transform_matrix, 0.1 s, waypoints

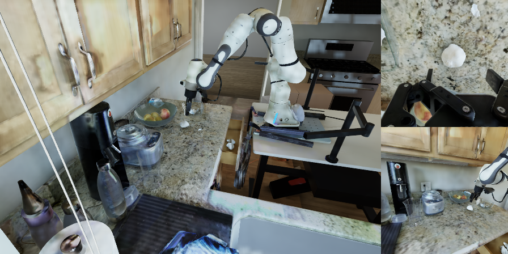R 570 124 112, 17 2 -98, -22 98 -2, 88. Camera 275 1339 751, 19 -84 -52, -98 -22 0
matrix: -0.961 -0.216 0.172 0.570 -0.216 0.976 0.021 0.124 -0.173 -0.017 -0.985 0.112; gripper: 0.088

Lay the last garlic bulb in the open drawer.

matrix: -0.966 -0.204 0.161 0.574 -0.208 0.978 -0.009 0.127 -0.156 -0.042 -0.987 0.102
